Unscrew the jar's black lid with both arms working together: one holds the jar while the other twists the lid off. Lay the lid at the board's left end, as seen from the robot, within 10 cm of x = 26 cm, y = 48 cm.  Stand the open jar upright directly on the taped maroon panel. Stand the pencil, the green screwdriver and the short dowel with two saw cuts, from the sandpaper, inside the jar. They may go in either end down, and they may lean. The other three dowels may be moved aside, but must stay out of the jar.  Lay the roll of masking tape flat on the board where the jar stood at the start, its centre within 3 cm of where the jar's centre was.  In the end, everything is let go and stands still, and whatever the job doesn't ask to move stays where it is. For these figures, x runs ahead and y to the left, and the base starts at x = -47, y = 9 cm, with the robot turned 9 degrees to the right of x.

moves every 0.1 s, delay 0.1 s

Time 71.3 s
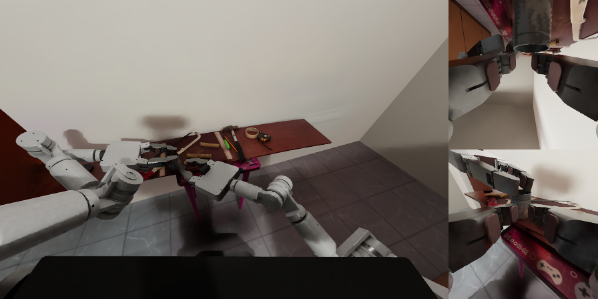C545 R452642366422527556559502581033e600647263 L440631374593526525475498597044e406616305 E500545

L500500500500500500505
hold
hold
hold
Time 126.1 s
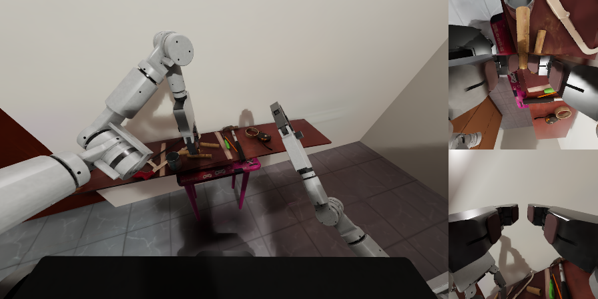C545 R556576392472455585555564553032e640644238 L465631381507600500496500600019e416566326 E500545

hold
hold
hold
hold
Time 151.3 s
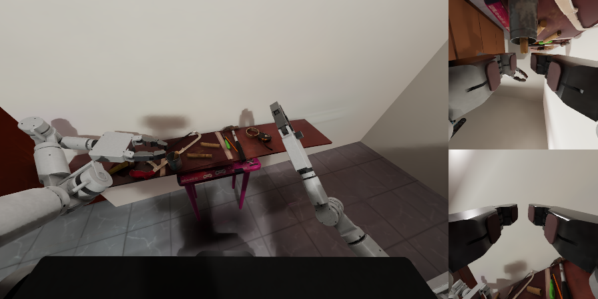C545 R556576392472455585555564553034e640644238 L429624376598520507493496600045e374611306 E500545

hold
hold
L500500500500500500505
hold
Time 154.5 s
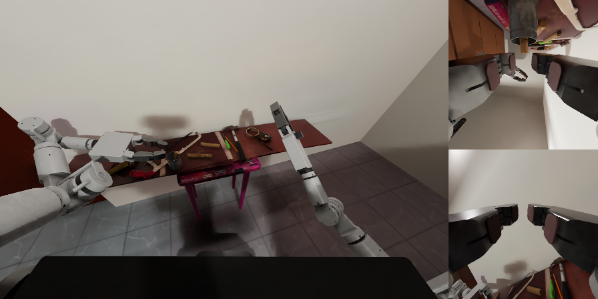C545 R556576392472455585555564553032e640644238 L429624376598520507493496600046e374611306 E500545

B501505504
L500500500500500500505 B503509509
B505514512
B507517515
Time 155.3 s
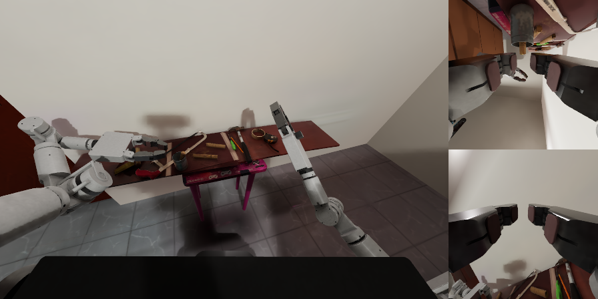C544 R554575394471455584555564553034e639642241 L427623377598520508493496600041e373610307 E500545

B508518518
B508518518
L500500500500500500505 B508518517
B508518517
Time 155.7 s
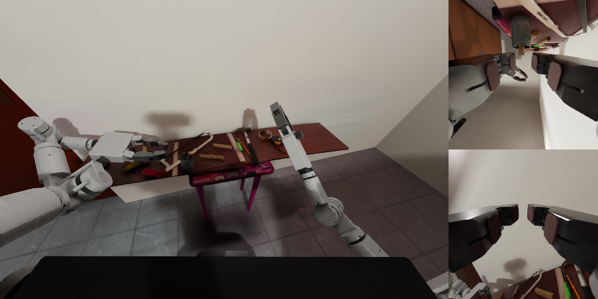C546 R554580391471455584555564553032e640648238 L427629373598520509492496600047e374615303 E500545

B508519517
B508519518
B508519518
B508519518
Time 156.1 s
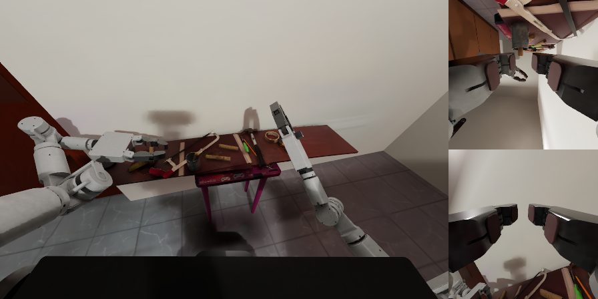C545 R554580393472455585555564553033e638648240 L427628377598520508493496600045e373615307 E500545

B508518518
B508518517
B508518517
B508518518
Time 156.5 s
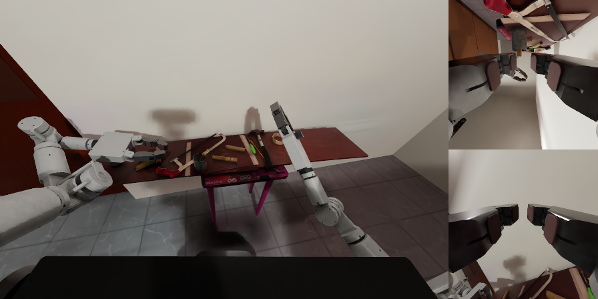C545 R555576395471455584555564554032e641644242 L428625376598520509492496600044e375611306 E500545

B508519518
B508519518
B508519518
B508518517
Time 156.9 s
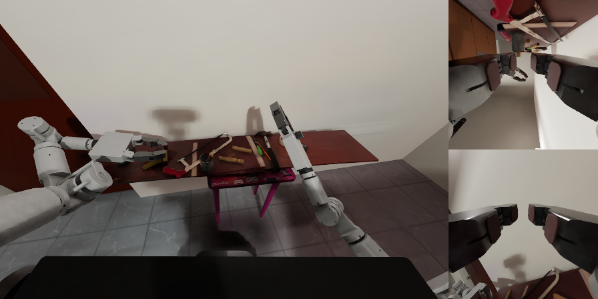C545 R555576392471455584555564553034e640644239 L428625375598520508493496600045e374611305 E500545

B508518517
B508518517
L500500500500500500505 B508518518
B508519518
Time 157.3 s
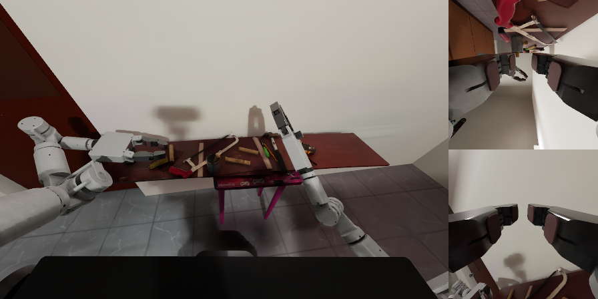C544 R553575394471455584555564553032e639643241 L426624376598520509492496600047e372610305 E500545

B508519518
L500500500500500500506 B508519518
B508518518
B508518517
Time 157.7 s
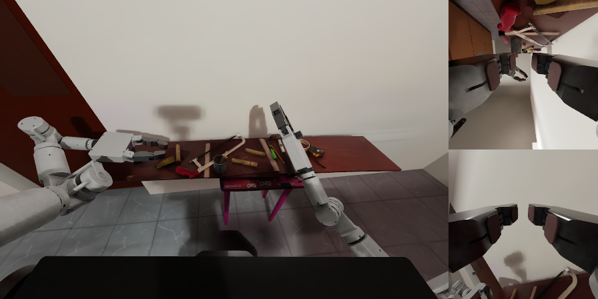C545 R553575393472455585555564553034e637642239 L426623376598520508493496600045e371609306 E500545

L500500500500500500505 B508518517
B508518517
B509518518
L500499500500500500505 B509518518
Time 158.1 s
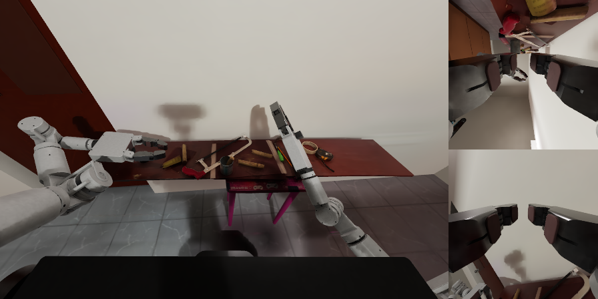C544 R556575391472455585555564553032e640643237 L429624374598520507493496600044e375610305 E500545

B509518518
B508519518
L500500500500500500505 B508519518
B508519517
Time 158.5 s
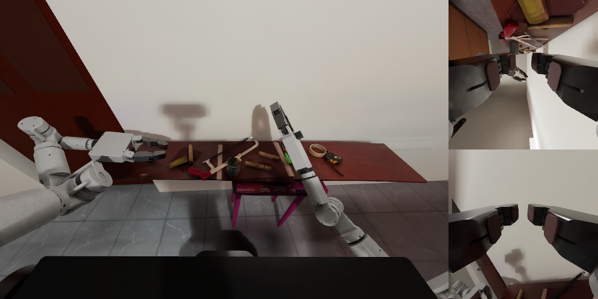C544 R555575394472455585555564553033e639643240 L428624377598520508493496600047e374610307 E500545

B508518517
L500500500500500500505 B508518517
B508518518
B508518518
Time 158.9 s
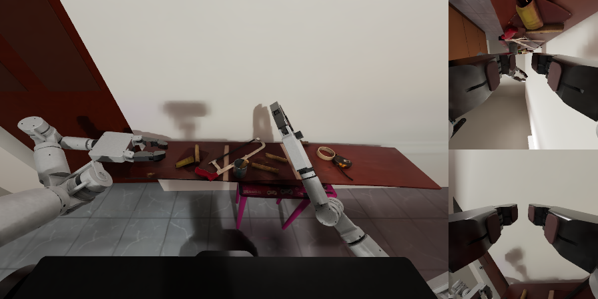C545 R554576395471455584555564553032e639644241 L427625377598520508493496600044e373611307 E500545

B509518518
B509518518
B509518517
B508518517
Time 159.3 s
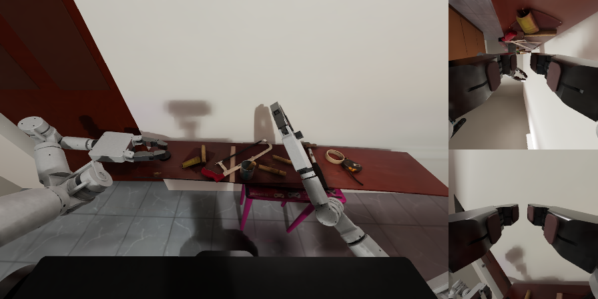C545 R557576394470455584554564554032e644644241 L430625375598520509492496600044e377611304 E500545

B508519517
B506514513
B505509509
B503505506
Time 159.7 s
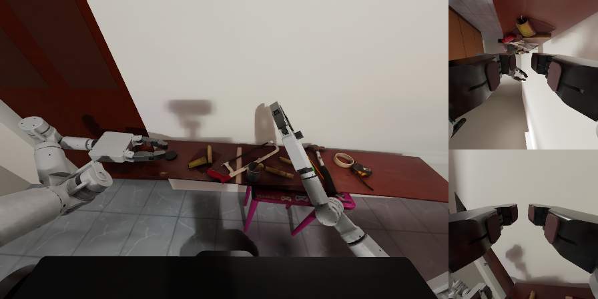C544 R552574392472455585555564553033e636641237 L425622375598520507493496600047e371609306 E500545

hold
hold
hold
hold
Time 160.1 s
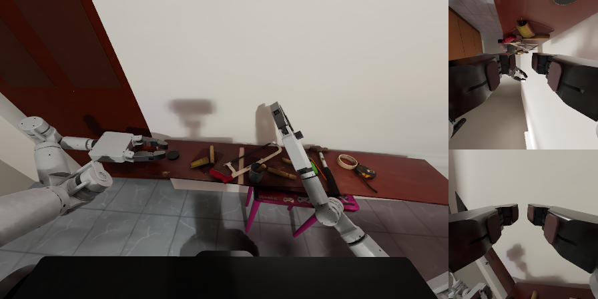C544 R559577390472455585555564553032e643645236 L432626374598520507493496600045e377612304 E500545

hold
hold
hold
hold
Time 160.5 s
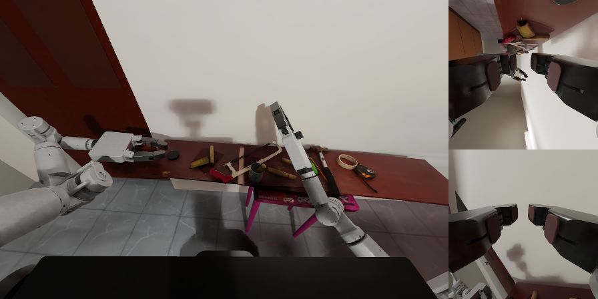C544 R559577390472455585555564553034e643645236 L432626374598520507493496600043e377612304 E500545

L500500500500500500505
hold
hold
L500499500500500500505
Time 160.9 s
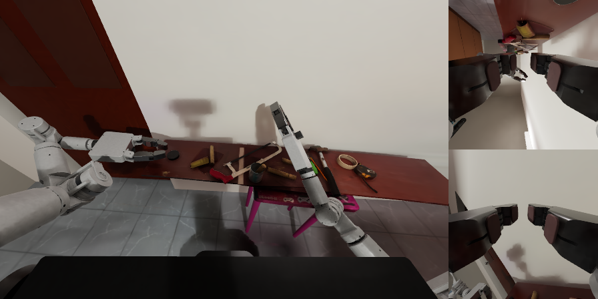C544 R559577390472455585555564553032e643645236 L432626374598520507493496600045e377612304 E500545

hold
hold
L500500500500500500506
hold
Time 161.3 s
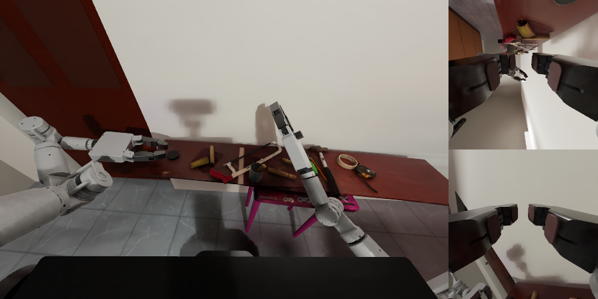C544 R559577390472455585555564553034e643645236 L432626374598520507493496600047e377612304 E500545

hold
L500499500500500500506
hold
hold
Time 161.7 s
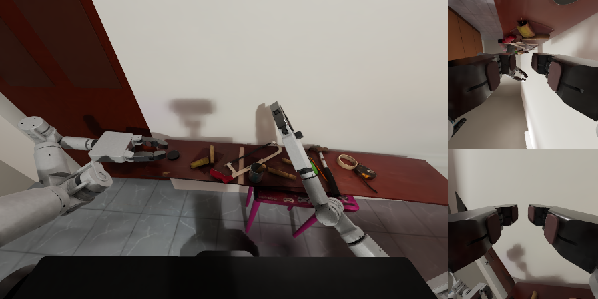C544 R559577390472455585555564553032e643645236 L432626374598520507493496600044e377612304 E500545

L500500500500500500505
hold
hold
hold
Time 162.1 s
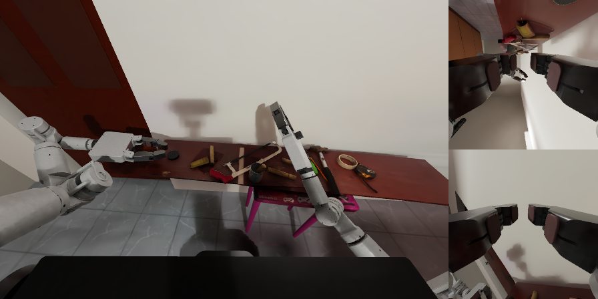C544 R559577390472455585555564553034e643645236 L432626374598520507493496600044e377612304 E500545

hold
hold
hold
hold
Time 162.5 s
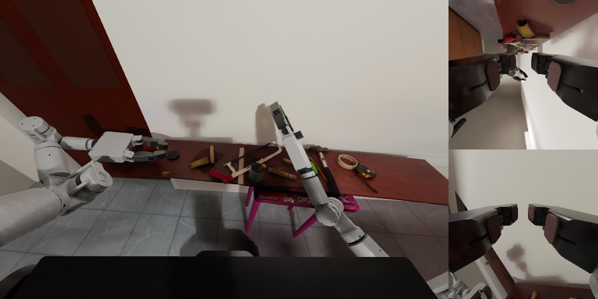C544 R559577390472455585555564553032e643645236 L432626374598520507493496600047e377612304 E500545

hold
hold
hold
hold
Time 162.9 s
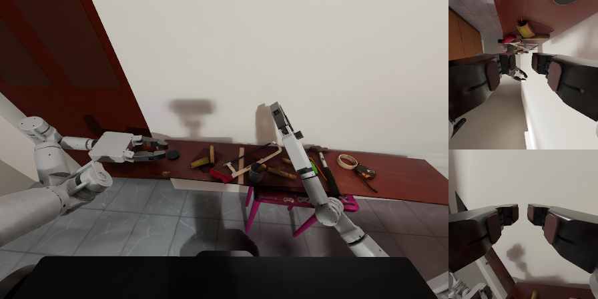C544 R559577390472455585555564553032e643645236 L432626374598520507493496600045e377612304 E500545

hold
hold
hold
hold
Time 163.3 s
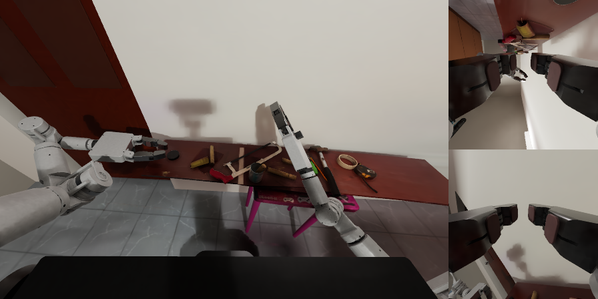C544 R559577390472455585555564553032e643645236 L432626374598520507493496600044e377612304 E500545

hold
hold
hold
hold
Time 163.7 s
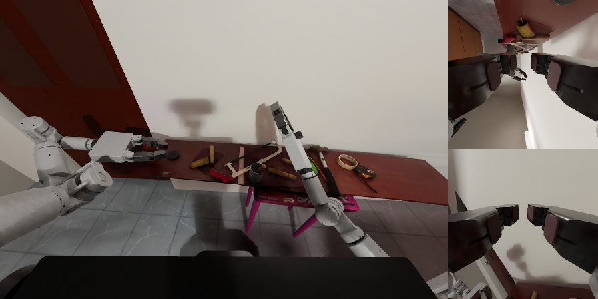C544 R559577390472455585555564553032e643645236 L432626374598520507493496600046e377612304 E500545

hold
hold
L500500500500500500505
hold
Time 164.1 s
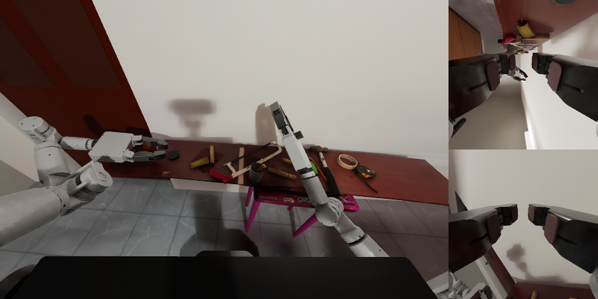C544 R559577390472455585555564553033e643645236 L432626374598520507493496600046e377612304 E500545

hold
L500500500500500500506
hold
R504503501500501498500e505498499
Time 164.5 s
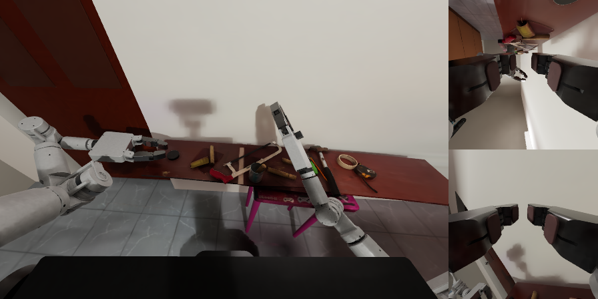C544 R559577390472455585555564553032e643645236 L432626374598520507493496600043e377612304 E500545

R515511503500503495500e511495495 L500499500500500500506
R529521506501507490500e517492488
R544532507501511484500e523488483
R558540507502514478500e530483478 L500500500500500500506
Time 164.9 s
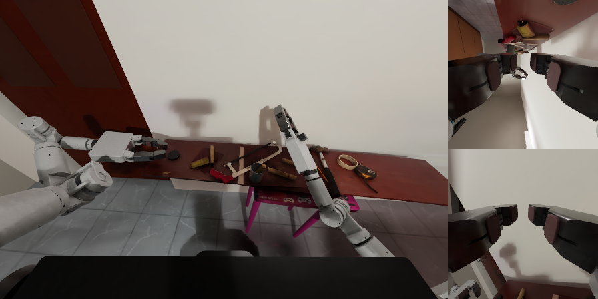C544 R567583392473457586566557549034e648642233 L432626374598520507493496600044e377612304 E500545

R569544505502516473500e535477474
R578546501503517468500e539470471
R583546495503516464500e543463469 L500500500500500500506
R586544489503515458500e545454468
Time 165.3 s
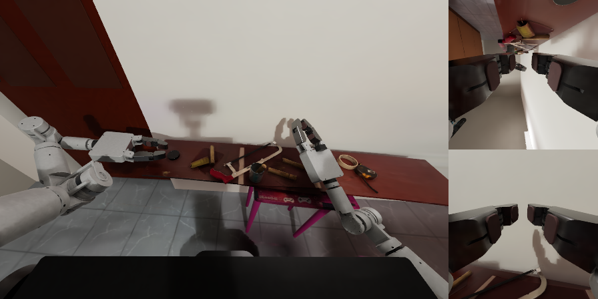C544 R596601393477464590592521532032e663632222 L432626374598520507493496600047e377612304 E500545

R586538484504513454500e546445470
R583533480504509450500e545436475 L500500500500500500505
R576528477504505447500e543427480
R568523475504501444500e539420488
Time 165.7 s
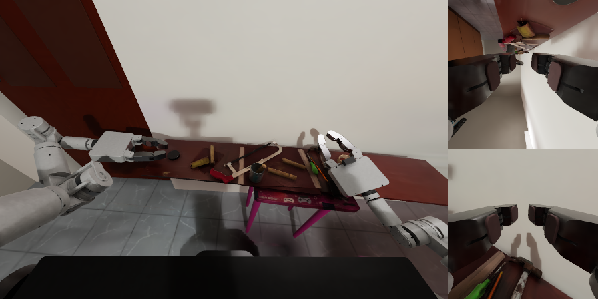C544 R631616385471476592587453515034e681608211 L432626374598520507493496600043e377612304 E500545

R559521475503497443500e533415496 L500499500500500500506
R552519475502492443500e527410506
R544518476501486443500e520409517
R537518479500481443500e512410529 L500500500500500500505
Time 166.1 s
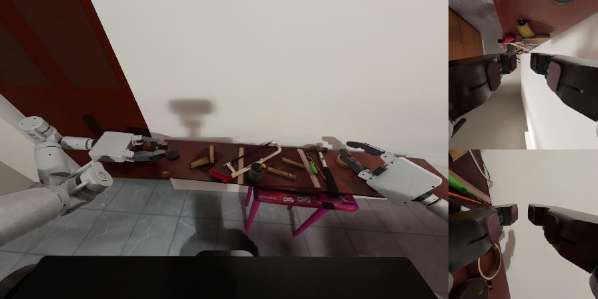C544 R653625374454504588522404516032e693573211 L432626374598520507493496600045e377612304 E500545

R537512482500477445500e502412538
R526520483496474449500e495417550
R524520485495471452500e487425556
R521515489494468455500e479434563
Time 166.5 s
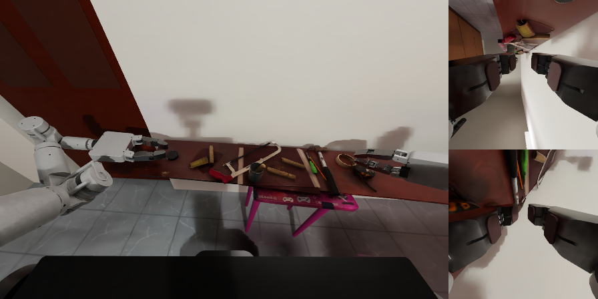C544 R666632366445547569442419509033e694539227 L432626374598520507493496600047e377612304 E500545

R518514494493467458500e472444567
R514511498492467462500e467454568
R509509502491468467500e462464568
R504508506491469471500e460474566
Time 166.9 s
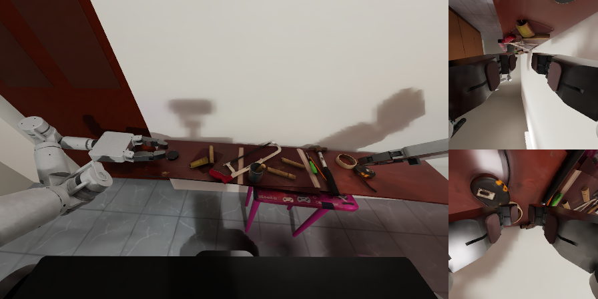C544 R674638363459583537409465477032e682517254 L432626374598520507493496600045e377612304 E500545

R501507509491470474500e459483561
R497506510491472477500e459490555
R493505512492475481500e460496549
R490505512493478484500e464500542
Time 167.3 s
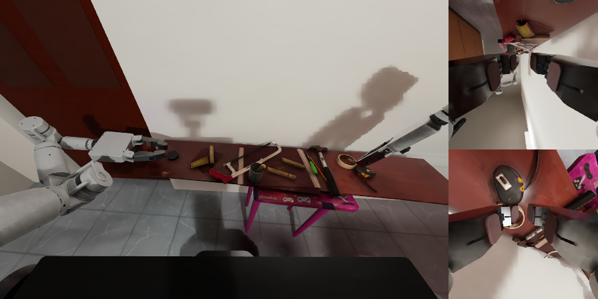C544 R674641366482598512419492442032e666510278 L431626374598520508493496600043e377612304 E500545

R490505511494482487500e468503534
R490504509495486491500e474504527
R492503506496490494500e481505520
R495502503497494496500e489503512
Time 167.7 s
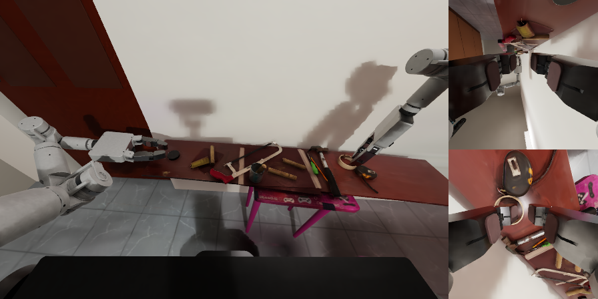C544 R671643370497600501435499424032e655511291 L432626374598520507493496600046e377612304 E500545

R498501501499498498500e496502505
hold
L500500500500500500505
hold
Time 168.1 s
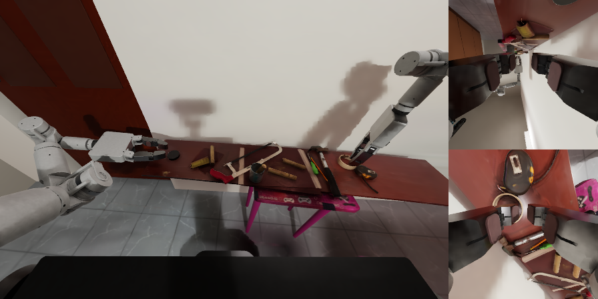C544 R670643370500600499438499422032e652511293 L432626374598520507493496600046e377612304 E500545

hold
L500500500500500500506
hold
hold
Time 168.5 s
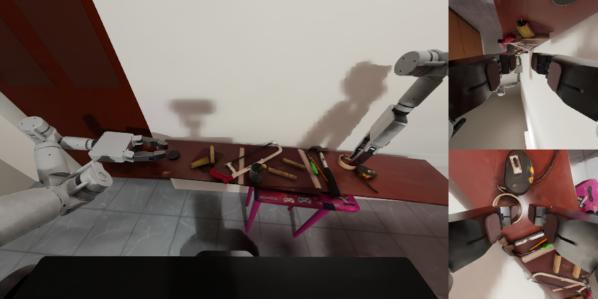C544 R670643370500600499438499422034e652511293 L432626374598520507493496600044e377612304 E500545

L500500500500500500505
hold
hold
L500500500500500500505
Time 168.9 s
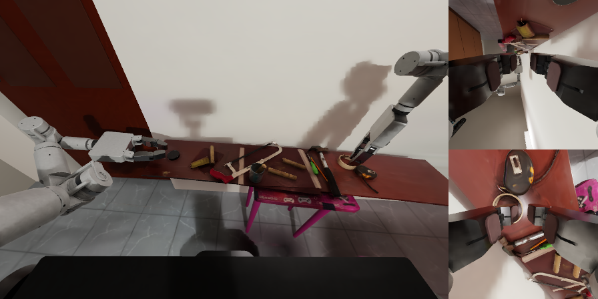C544 R670643370500600499438499422032e652511293 L432626374598520507493496600044e377612304 E500545

hold
hold
hold
hold
